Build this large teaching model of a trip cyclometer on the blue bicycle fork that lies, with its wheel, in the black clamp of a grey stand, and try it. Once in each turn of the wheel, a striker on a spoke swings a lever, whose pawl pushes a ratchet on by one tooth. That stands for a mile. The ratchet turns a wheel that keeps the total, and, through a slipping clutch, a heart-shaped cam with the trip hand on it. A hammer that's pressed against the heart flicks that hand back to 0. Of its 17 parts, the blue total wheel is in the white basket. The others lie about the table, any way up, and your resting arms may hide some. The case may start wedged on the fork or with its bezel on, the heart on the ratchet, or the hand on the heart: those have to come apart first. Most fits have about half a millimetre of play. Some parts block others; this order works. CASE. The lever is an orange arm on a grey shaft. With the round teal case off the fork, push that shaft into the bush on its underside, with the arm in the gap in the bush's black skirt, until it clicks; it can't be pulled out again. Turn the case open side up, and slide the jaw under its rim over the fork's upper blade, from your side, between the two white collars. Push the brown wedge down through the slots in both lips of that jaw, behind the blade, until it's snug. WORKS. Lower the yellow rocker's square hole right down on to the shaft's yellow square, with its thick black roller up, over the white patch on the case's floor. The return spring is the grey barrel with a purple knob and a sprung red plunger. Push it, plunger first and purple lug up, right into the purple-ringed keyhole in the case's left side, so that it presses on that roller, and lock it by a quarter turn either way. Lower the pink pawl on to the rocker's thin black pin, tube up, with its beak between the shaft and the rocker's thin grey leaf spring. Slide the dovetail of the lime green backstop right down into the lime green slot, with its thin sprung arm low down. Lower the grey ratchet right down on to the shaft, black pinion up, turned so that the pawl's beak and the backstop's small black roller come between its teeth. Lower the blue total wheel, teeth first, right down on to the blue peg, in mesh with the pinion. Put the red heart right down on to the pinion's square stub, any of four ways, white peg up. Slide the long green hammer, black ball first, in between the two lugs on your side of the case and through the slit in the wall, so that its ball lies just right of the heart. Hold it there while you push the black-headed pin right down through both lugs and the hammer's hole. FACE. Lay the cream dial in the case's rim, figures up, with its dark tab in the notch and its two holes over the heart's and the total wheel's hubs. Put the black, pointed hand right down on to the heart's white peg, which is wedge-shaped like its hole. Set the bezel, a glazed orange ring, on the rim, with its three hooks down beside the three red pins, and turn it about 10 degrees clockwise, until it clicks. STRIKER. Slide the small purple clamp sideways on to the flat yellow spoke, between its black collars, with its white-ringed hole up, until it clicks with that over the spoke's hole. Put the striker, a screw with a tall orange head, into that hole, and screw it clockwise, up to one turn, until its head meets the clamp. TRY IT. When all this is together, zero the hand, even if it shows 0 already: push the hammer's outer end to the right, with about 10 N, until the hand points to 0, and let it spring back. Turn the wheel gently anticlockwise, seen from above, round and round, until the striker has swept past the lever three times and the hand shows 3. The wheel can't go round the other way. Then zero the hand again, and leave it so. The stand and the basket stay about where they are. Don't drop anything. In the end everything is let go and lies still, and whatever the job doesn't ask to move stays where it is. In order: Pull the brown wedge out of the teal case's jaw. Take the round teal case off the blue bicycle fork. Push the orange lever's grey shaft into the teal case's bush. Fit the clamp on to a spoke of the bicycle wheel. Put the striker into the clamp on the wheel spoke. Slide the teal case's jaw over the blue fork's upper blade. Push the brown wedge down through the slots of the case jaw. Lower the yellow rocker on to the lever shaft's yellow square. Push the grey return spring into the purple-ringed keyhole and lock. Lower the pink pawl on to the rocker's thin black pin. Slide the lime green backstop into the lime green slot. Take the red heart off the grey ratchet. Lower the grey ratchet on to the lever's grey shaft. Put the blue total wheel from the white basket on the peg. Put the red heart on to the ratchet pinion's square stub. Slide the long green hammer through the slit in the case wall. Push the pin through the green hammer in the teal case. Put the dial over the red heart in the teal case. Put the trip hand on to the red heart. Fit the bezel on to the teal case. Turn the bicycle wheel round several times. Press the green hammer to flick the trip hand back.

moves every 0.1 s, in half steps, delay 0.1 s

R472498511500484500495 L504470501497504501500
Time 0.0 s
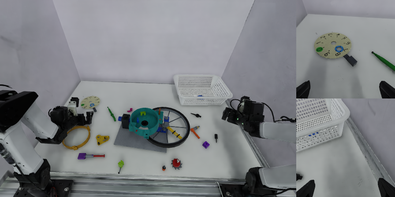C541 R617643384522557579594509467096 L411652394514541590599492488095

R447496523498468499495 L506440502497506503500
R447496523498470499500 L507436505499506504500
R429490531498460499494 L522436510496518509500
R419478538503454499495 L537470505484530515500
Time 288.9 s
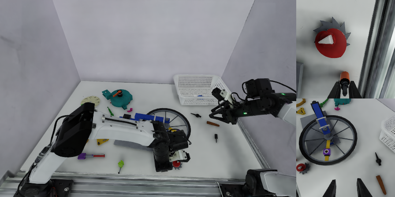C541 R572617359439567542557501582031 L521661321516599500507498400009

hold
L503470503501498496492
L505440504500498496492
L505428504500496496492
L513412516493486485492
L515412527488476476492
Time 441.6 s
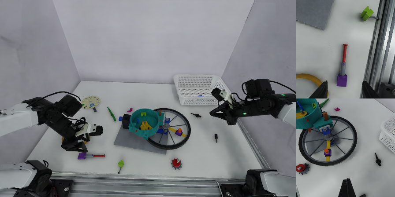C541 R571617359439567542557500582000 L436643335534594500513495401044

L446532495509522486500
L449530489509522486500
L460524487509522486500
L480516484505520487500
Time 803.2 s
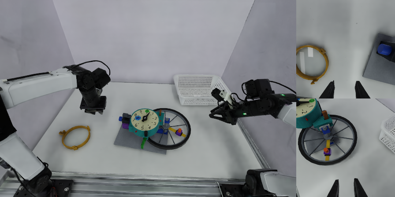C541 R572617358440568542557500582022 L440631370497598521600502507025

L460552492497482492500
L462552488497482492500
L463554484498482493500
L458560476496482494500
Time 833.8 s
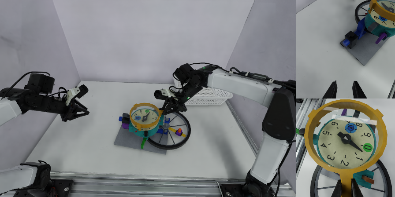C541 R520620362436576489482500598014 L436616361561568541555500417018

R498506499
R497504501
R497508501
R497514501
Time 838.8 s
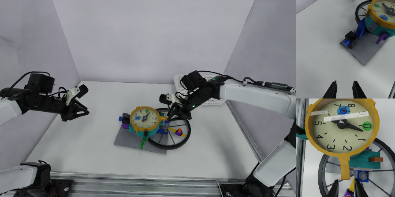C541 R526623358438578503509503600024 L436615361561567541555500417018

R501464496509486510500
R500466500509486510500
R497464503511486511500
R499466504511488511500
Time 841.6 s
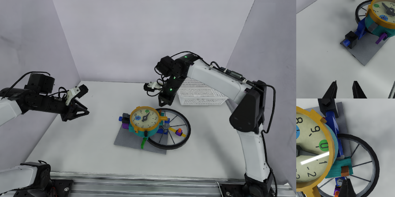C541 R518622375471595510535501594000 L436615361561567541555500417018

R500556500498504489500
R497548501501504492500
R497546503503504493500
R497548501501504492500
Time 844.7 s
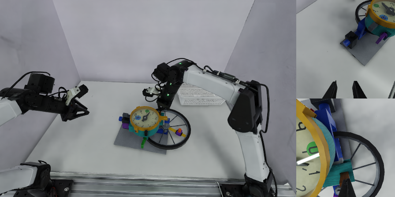C541 R517629375476597510538500593000 L436615361561567541555500417018

R506454496
R508466497
R505472498
R502472501
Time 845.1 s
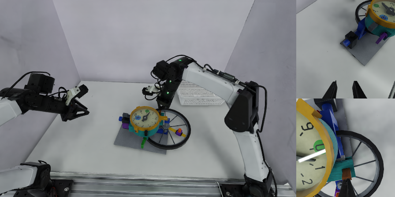C541 R517626374478597508537501593000 L436615361561567541555500417018

R501474503
R501482503
R501490503
R501492503
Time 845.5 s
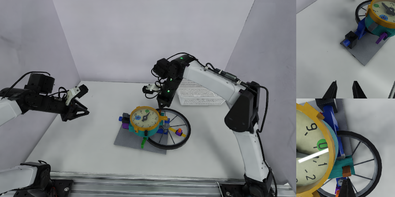C541 R518624374477597509537501593000 L436615361561567541555500417018

R499492502
R499494502
hold
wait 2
L510462497501502498482
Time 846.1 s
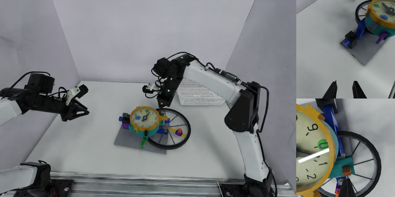C541 R517623374477597509537500593000 L436615361561567541555500417018

L518424498501506496482
L549422495505516491491
L576442490508524486500
L585482479502528484500
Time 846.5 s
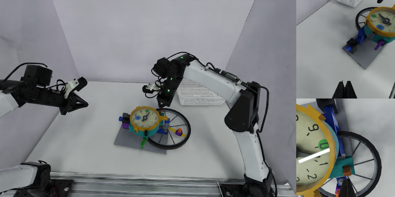C541 R517623374476597509537501593000 L438607363563565542553504415000

L589498484503528482500
L593504492506528479500
L588506495506528479500
L594504495509530476500
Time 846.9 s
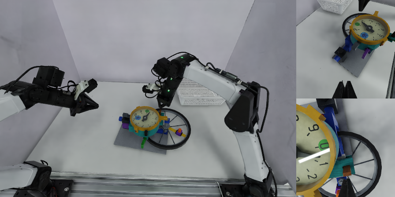C541 R517623374476597509537501593000 L451607360572561533540502409000

L597502498512530475500
L594500495512530475500
L590500476510532474500
L584496459511532472500
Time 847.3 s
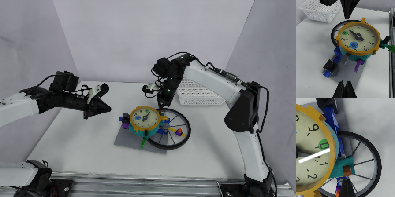C541 R517623374476597509537501593000 L463611360580555525528503404000

L577494450508532473500
L573496438505534474500
L570496432505534474500
L561500433505532476500
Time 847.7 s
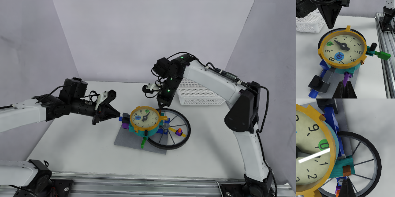C541 R517623374476597509537501593000 L474613353588546514514504401000

L562504427503534475500
L561504429503534475500
L558504432502532477500
L558510430502532477500
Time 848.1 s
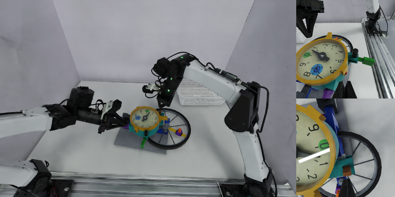C541 R517623374476597509537501593000 L482616343592539501499505400000

L558514430503532475500
L553516434502528477500
L541534449503522480500
L525538467504516482500
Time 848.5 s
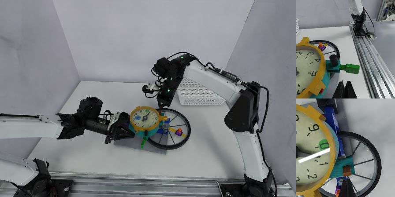C541 R517623374476597509537501593000 L490623334594533488486505401000

L517544478504510484500
L513528482503508486500
L511502483506508485500
L509482486506508485500
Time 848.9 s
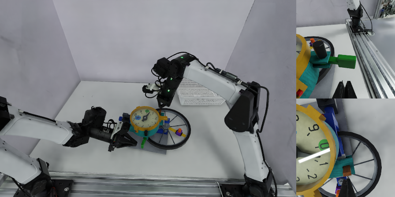C541 R517623374476597509537501593000 L491632332594531485483505402000

L514478486504506489500
L518486481500506494500
L522492481498506495500
L528492483497504497500
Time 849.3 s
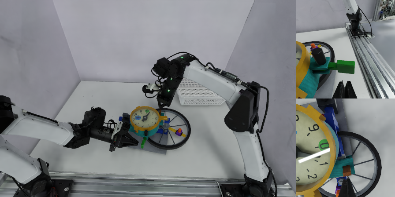C541 R517623374476597509537501593000 L493631331595528484481508402000

L531490490
L534484496
L535476498503500493500
L534476500503498493500
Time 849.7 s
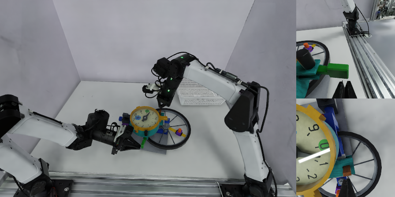C541 R517623374476597509537501593000 L496633328594529482479506402000

L530476501503498493500
L530476501503498493500
L532474501503500493500
L530474501503500493500
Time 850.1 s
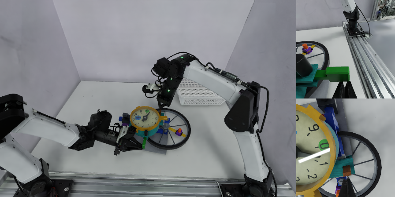C541 R517623374476597509537501593000 L498633328594529482480505402000

L528470500504500491500
L522468500504500491500
L519468501504500489500
L519468501504500489500
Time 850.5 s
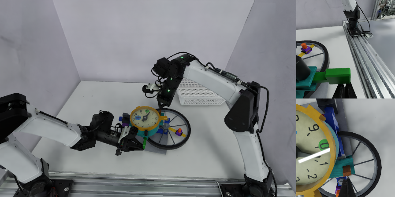C541 R517623374476597509537501593000 L499634328594530482480505402000

L519468501504500489500
L519468501506500489500
L515470501506502489500
L512472502506502489500
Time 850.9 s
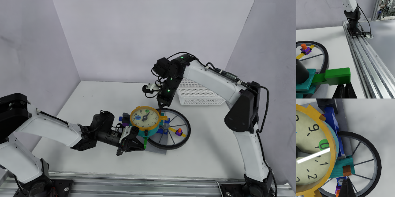C541 R517623374476597509537501593000 L500633328594530483480504402000

L509474504505502491500
L507476503505502491500
L507476503505502491500
L507478503505502491500
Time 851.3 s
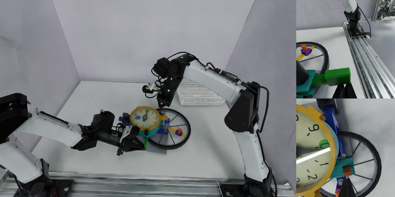C541 R517623374476597509537501593000 L500633328594530483480504402000

L507478503505502491500
L506478502505500491500
L506478502505500491500
L506480502505500493500
L506480502505500493500
L506480502505500493500
L506480502505500493500
L506480502505500493500
L506480502505500493500
L506480502505500493500
L506480502505500493500
L506482502505500493500
L487482506505500493500
L473482509505500493500
L462482511505500493500
L463484507505502493500
L457486507507500494500
L456492503506502496500
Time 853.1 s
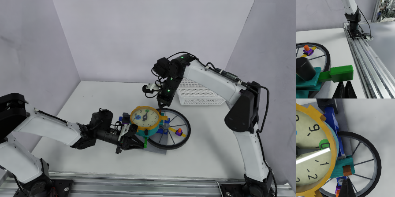C541 R517623374476597509537501593000 L499630330595526483480506402000

L452520497500502506500
L449572494486500525500
L446602495478498536500
L445612494474496540500
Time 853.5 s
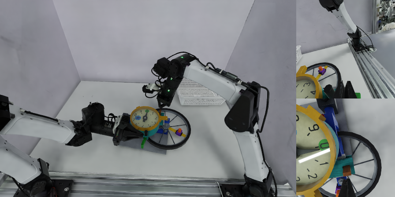C541 R517623374476597509537501593000 L498616331598512483481522404000

L443614493473496539500
L446620490469496542500
L452628486467496543500
L455630483466496545500
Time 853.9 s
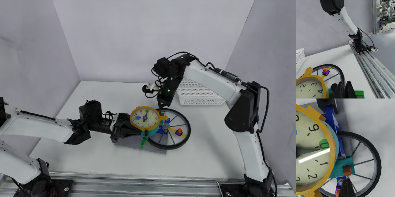C541 R517623374476597509537501593000 L496613333598510483481526405000

L455632483466496545500
L457632484466494545500
L457632484466494545500
L459626484466494545500
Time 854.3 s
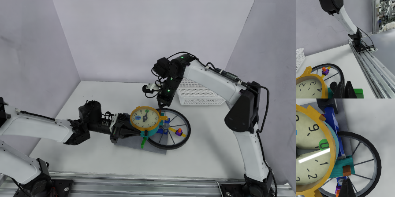C541 R517623374476597509537501593000 L495615332598511483481525405000

L467608485468496539500
L475586488472498534500
L483566489477498528500
L488550491481498523500
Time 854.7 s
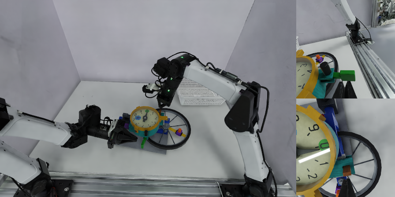C541 R517623374476597509537501593000 L492624331597519484480517403000

L490540492483498517500
L492532493486500514500
L496522494489500511500
L497516497493500508500
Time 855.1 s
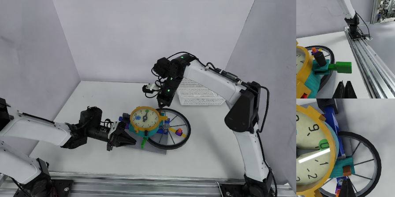C541 R517623374476597509537501593000 L490628331596524483480511403000

L499508497496500505500
hold
L502496501
L504494501
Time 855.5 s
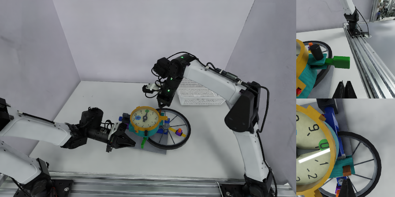C541 R517623374476597509537501593000 L490631330595527482480507402000

L504494501
L504492501
L504492501
L504494501
L504492501
L503492503
R498472495503512508500 L503492503
R495442490505528515500 L503494503
R496420483504540523500 L504494501
R499414480503548527500 L504494501
